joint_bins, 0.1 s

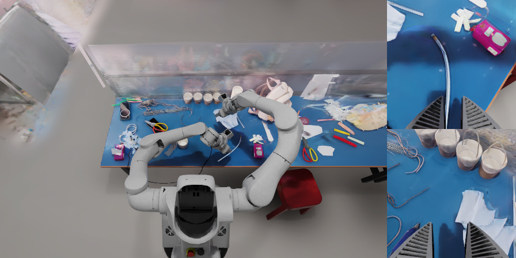R joints 70 -38 -140 -91 121 -37 -5, 625 -165 159, 35 21 -91, 52 -86 0, 49. L joints -8 12 73 -99 -123 57 63, 387 -216 103, 16 -42 -89, -76 -63 16, 25. Camera -125 -2 1328, 48 1 -88, 0 -100 -1

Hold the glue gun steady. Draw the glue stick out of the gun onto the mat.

128 128 128 128 128 128 128 105 126 128 130 129 128 127 126 56
